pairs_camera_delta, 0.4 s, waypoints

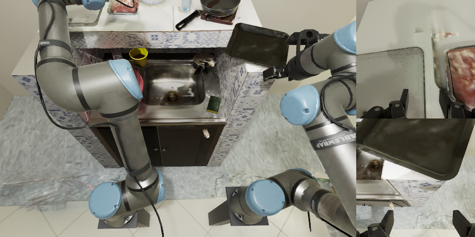R 358 -145 694, -4 6 100, 100 -3 4, 88. L -378 -557 899, -21 -9 97, 97 11 22, 49. Camera 1085, 2 -53 -85

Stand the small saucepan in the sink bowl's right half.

R: position x=+0 y=+0 z=+0 | L: position x=+110 y=+55 z=-77 rotation rx=+7.0 ry=+4.6 rz=+1.1 grip=-1
